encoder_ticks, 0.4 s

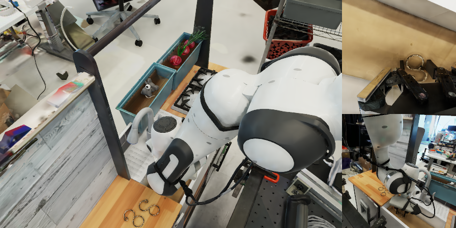R joints 1 74 -5 -91 15 162 -38, 580 -52 -84, -5 0 -100, -40 92 2, 49. Camera 342 324 834, 34 -55 -76, -85 -53 0
2056,2885,1993,1017,2215,3886,1612,49

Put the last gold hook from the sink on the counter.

2060,2909,1988,1042,2216,3880,1621,5
